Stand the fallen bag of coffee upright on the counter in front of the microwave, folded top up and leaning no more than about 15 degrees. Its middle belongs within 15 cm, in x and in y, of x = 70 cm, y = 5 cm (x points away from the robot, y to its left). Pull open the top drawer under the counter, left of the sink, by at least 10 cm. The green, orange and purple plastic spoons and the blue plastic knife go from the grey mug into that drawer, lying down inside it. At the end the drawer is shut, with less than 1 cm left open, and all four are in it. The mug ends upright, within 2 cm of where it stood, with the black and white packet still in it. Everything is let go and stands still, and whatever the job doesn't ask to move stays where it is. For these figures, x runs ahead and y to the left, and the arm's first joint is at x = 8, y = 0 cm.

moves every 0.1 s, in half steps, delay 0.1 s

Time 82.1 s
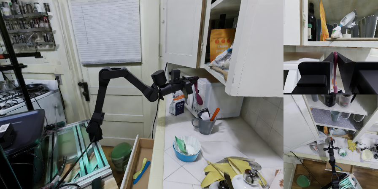C521 R566546424596473506504494400005

R409534536467508531495
R395550534463506534495
R389562527459504534495
R389570515459502532495
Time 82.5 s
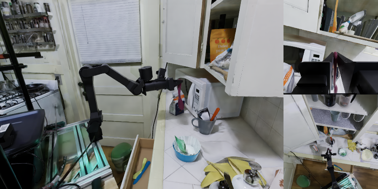C521 R548553430600494506504473404005

R396570506461500530495
R412566502465498524495
R432554499473498519495
R458534498482500511495
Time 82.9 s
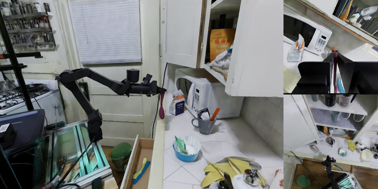C521 R527567432599516505513449415005

R482512499492500504495
hold
hold
hold
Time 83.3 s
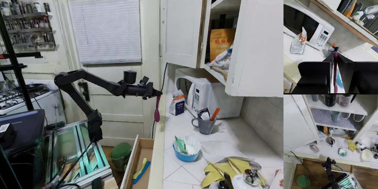C521 R525569431598518504514447416005

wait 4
R500542500490500510495
R486642503467496535495
R452748492441488567495
R403792474425480583495
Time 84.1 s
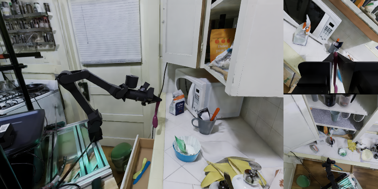C521 R522586431594534503525439425005

R376758459429478579495
R398662464452482554495
R451566482481492523495
R490512496
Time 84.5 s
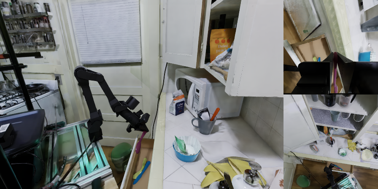C521 R502628425570571493563434458005

hold
hold
hold
R502510498508502500495
R504522494518506501495
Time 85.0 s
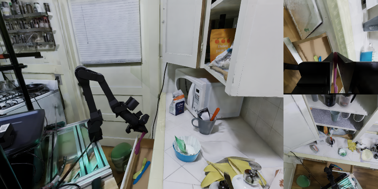C521 R502629424569572493563435457005

R506526496524506501495
R506526498524506499495
R506526496524506499495
R506526496524506499495
